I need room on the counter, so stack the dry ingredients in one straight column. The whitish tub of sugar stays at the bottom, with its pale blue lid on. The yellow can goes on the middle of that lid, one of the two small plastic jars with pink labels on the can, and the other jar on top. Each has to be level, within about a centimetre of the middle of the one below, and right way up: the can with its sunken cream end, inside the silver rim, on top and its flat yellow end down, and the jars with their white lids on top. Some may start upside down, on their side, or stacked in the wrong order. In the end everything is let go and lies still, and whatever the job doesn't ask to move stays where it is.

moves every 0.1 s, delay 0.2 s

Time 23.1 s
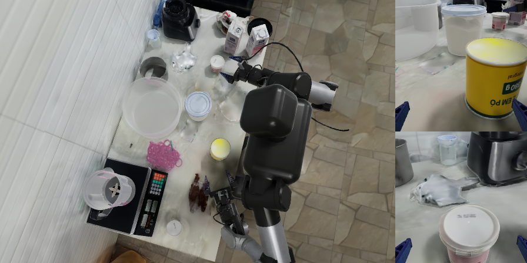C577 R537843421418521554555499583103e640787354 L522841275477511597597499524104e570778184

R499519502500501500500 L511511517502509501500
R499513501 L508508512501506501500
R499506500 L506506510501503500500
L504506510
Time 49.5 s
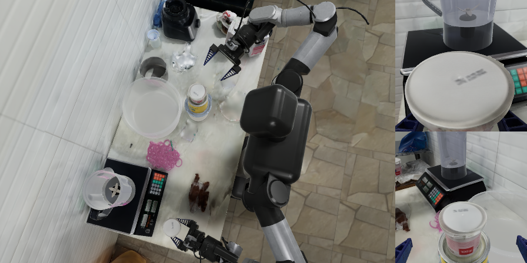C577 R514774376431521431429500571103e620725407 L469813216415521548549499587066e576750178

L507474541500514501490
L507479536500512500490
L506482533500510500490
L506483534500510501490
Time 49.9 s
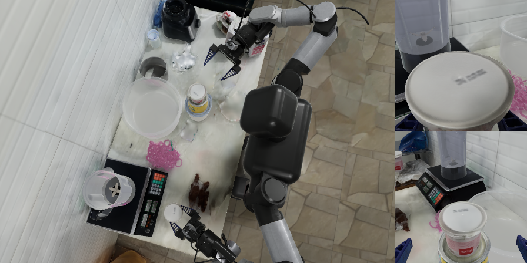C577 R514774376431521431429500571103e620725407 L472802232426521564566499575066e570739177

L507485534500511501490
L507486534500511500490
L506486534500510500490
L506486535500511500490
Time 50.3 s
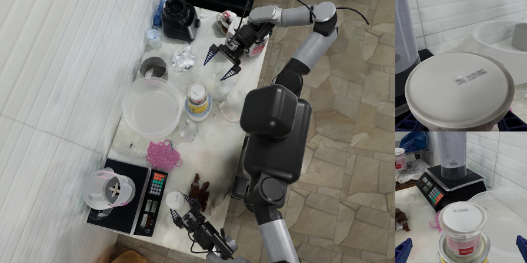C577 R514774376431521431429500571103e620725407 L474796246436521574576499565066e565735176

L507487535500511501490
L507488534499510501490
L507487535500510500490
L507487536500511501490
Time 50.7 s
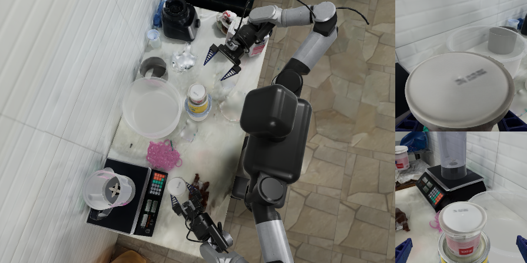C577 R514774376431521431429500571103e620725407 L477792259448521582584499554066e558732176

L507488535500511501490
L507488536500511501490
L506489535500511501490
L506489535500511500490
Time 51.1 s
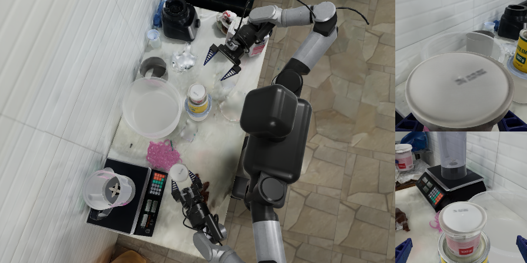C577 R514774376431521431429500571103e620725407 L479787274461522589591499540066e549731177

L506489535500510500490
L506488535500510501490
L508489535501511501490
L507489535501511501490
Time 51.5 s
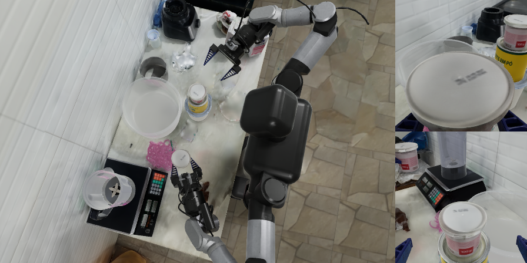C577 R514774376431521431429500571103e620725407 L482784288474522594596499527066e536729181

L507490534500510501490
L507490535500510501490
L507490535500511501490
L507490534500511501490
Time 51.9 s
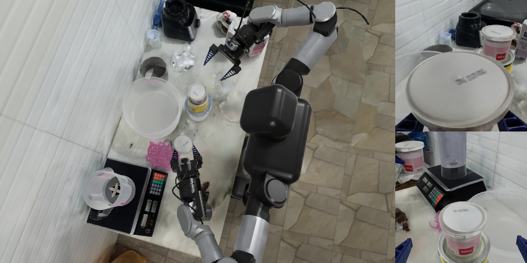C577 R514774376431521431429500571103e620725407 L485780304490522597599499510066e521724189

L506489534501510501490
L507489535501510501490
L507490535500510501490
L507490535500510501490
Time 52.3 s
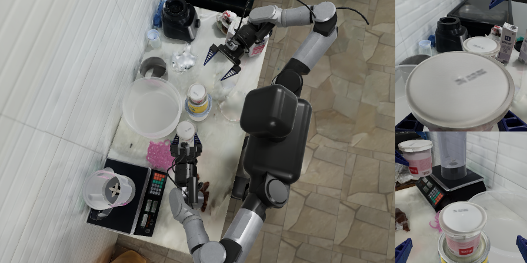C577 R514774376431521431429500571103e620725407 L488777316503521598600499497066e510721199

L507490535501511501490
L507491534501511500490
L507492534501510501490
L507492535501509501490
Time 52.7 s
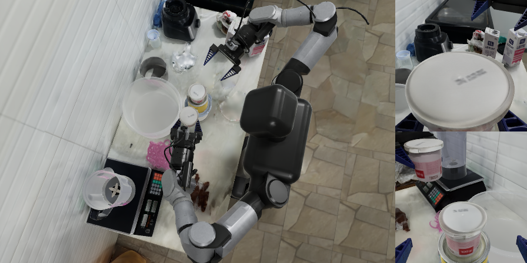C577 R514774376431521431429500571103e620725407 L491774331518521596598498482066e501718213

L508492535500508501490
L504494521500505501490
L505494522501504501490
L506496527501504500490
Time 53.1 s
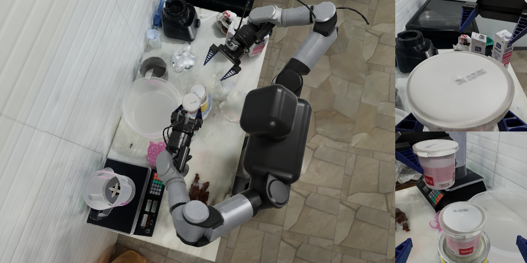C577 R514774376431521431429500571103e620725407 L494772344528522594596499471066e495717228

L509496528501504500490
L505497522500503500490
L502498512
L502497510
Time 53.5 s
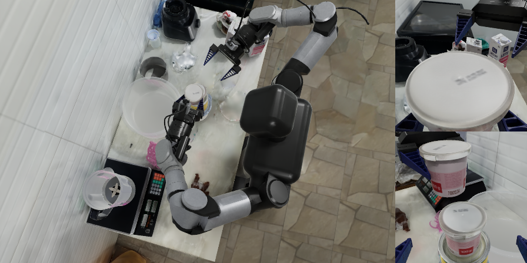C577 R514774376431521431429500571103e620725407 L496772353532521592594499467066e494718235

L504498511
L505499512
L503500509
L502499507
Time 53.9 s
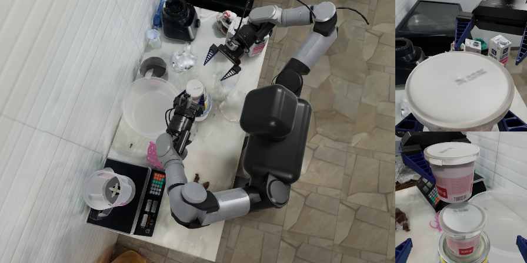C577 R514774376431521431429500571103e620725407 L498771357533522592594499466066e493718239

L502499506e497507501
L501499506e497507500
L501498506
L501499506
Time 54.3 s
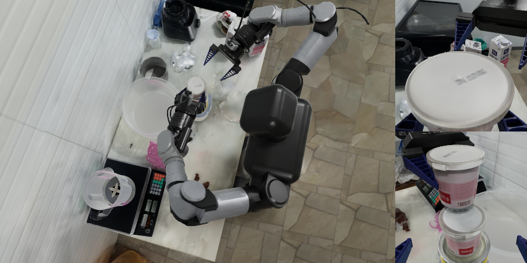C577 R514774376431521431429500571103e620725407 L498772360533522592594499467066e492719241

L502499504
L501499502
hold
hold
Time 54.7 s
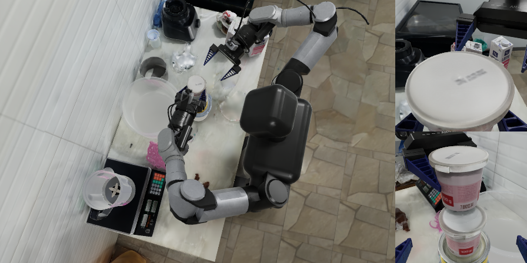C577 R514774376431521431429500571103e620725407 L499772361533522592594499467066e492721242

hold
L501504504
L502508506
L501509505
L500506504
L500506502
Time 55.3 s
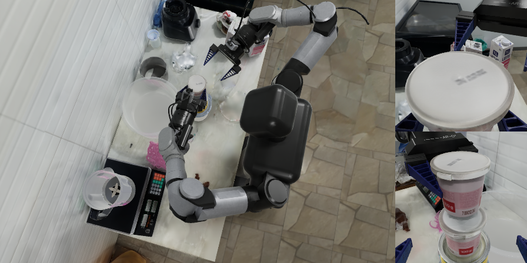C577 R514774376431521431429500571103e620725407 L499774363533521592594499466066e491722243

L500505501
L499505500
L499504501e497510498
L500505501e497510498
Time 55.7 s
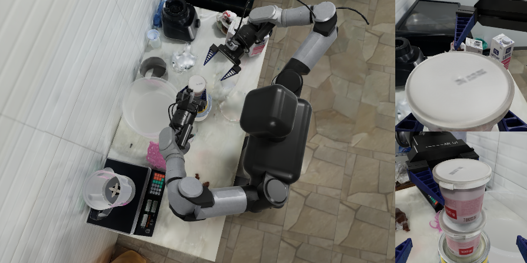C577 R514774376431521431429500571103e620725407 L500777363533522592594499466066e490725243

L499503500
hold
hold
hold
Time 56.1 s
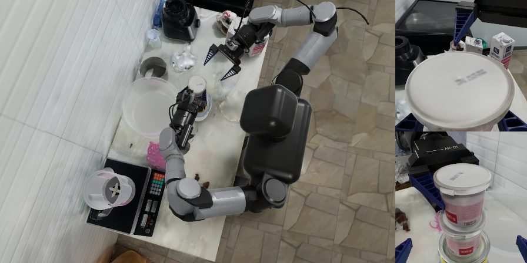C577 R514774376431521431429500571103e620725407 L500778363533521592594499466066e490727243

hold
L499500500500501500538
L499500500500501500538
L500500500500500501532
L501500500500500500513
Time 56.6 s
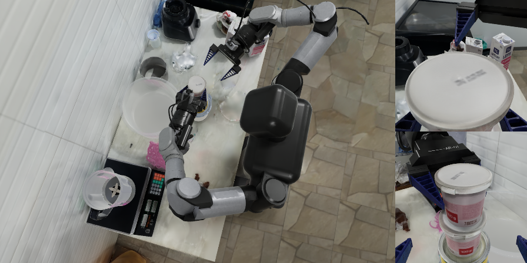C577 R514774376431521431429500571103e620725407 L499778363533521592594500466095e490727243

hold
hold
hold
hold
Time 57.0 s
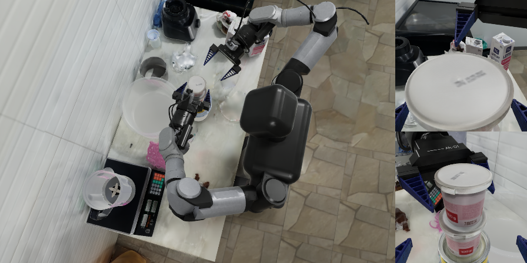C577 R514774376431521431429500571103e620725407 L499778363533521592594499466102e490726243

L497495491
L494489483
L490478475
L490472471
L488467468
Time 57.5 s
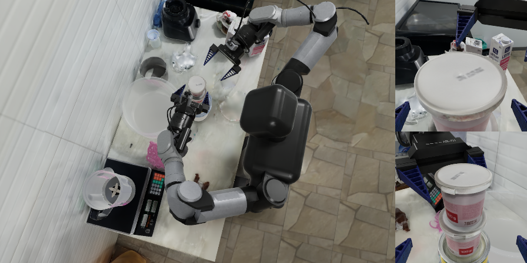C577 R514774376431521431429500571103e620725407 L497773357534521592594498466102e492722238

L489465467
L489466470
L490468473
L494482485
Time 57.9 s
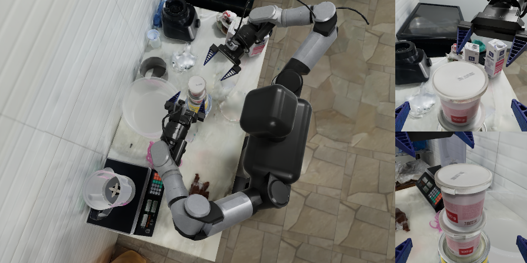C577 R514774376431521431429500571103e620725407 L492758343534521592594498466102e498713228

L497494496
hold
hold
hold
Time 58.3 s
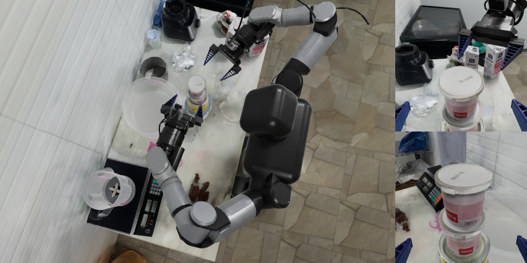C577 R514774376431521431429500571103e620725407 L491755340533521592594499466102e500711225

hold
hold
hold
hold
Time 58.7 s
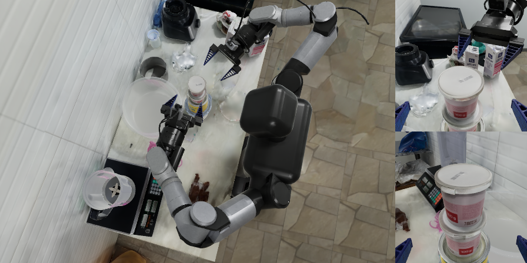C577 R514774376431521431429500571103e620725407 L491755340533521592594499466102e500711225

hold
hold
hold
hold
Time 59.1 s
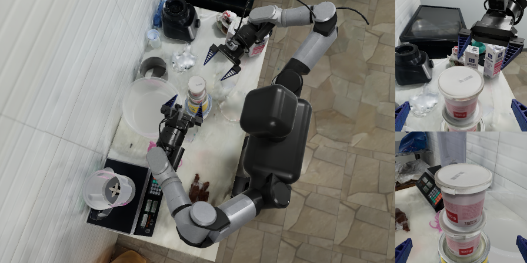C577 R514774376431521431429500571103e620725407 L491755340533521592594499466102e500711225

hold
hold
hold
hold
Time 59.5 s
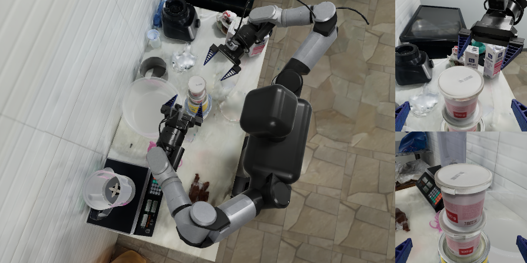C577 R514774376431521431429500571103e620725407 L491755340533521592594499466102e500711225

done
